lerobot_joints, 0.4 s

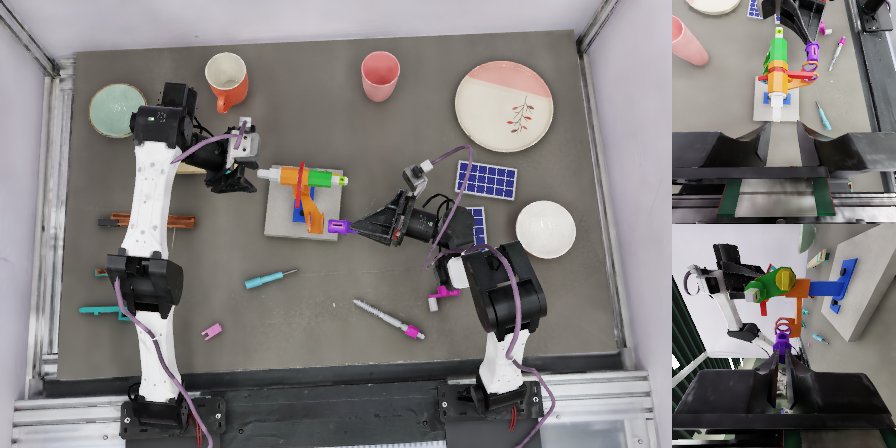R joints 13 115 36 80 -57 90, 333 -65 132, 35 94 1, 1 1 -100, 9. L joints -8 134 140 -96 56 85, 419 124 189, -13 -81 -57, -99 10 9, 40. Camera -14 -11 1441, 26 -1 -97, -5 -100 0
{"right_j1.pos": 12.5, "right_j2.pos": 115.3, "right_j3.pos": 36.3, "right_j4.pos": 80.3, "right_j5.pos": -56.7, "right_j6.pos": 89.9, "right_grip.pos": 10, "left_j1.pos": -8.2, "left_j2.pos": 134.0, "left_j3.pos": 139.6, "left_j4.pos": -95.9, "left_j5.pos": 55.6, "left_j6.pos": 85.3, "left_grip.pos": 46}

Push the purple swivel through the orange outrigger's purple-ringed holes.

{"right_j1.pos": 12.9, "right_j2.pos": 115.3, "right_j3.pos": 37.1, "right_j4.pos": 78.6, "right_j5.pos": -55.4, "right_j6.pos": 89.6, "right_grip.pos": 0, "left_j1.pos": -8.9, "left_j2.pos": 134.4, "left_j3.pos": 137.2, "left_j4.pos": -91.3, "left_j5.pos": 58.7, "left_j6.pos": 86.0, "left_grip.pos": 46}
